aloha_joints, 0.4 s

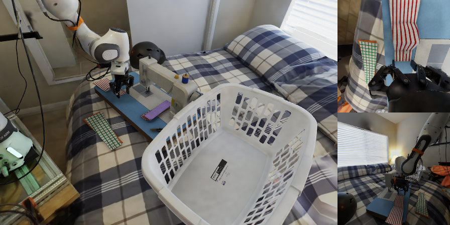R joints 0 29 -3 -125 5 148 87, 528 -19 103, -10 3 -99, 99 -5 -10, 57. Camera 91 -713 732, 55 45 -70, 65 -76 2
[0.005, 0.508, -0.045, -2.180, 0.093, 2.592, 1.523, 0.67]

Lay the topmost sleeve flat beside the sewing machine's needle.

[-0.021, 0.556, -0.034, -2.164, 0.115, 2.653, 1.493, 0.54]
